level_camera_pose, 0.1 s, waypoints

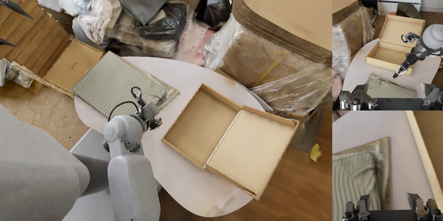R -47 786 233, 21 87 45, 70 19 -69, 59. L -369 440 350, 80 56 -21, -25 -1 -97, 88. Camera 850, 0 96 30, 100 0 0
R488696308521587545570519431059 L408610338580556479475499403088

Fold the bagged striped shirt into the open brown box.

R487698309521587545570519431059 L407609338579557477473498404088
